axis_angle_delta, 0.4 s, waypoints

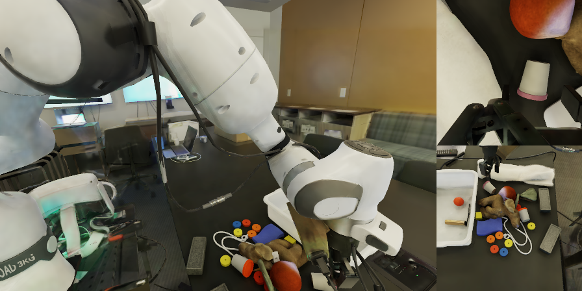R 647 -227 101, 5 12 -99, 48 87 13, 58. Camera 277 -432 553, 38 88 -30, 91 -41 -5

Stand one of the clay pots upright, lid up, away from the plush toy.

position: 0.9 0.0 -1.1; rotation: 0.85 -0.06 0.53 6.8; gripper: 5.8
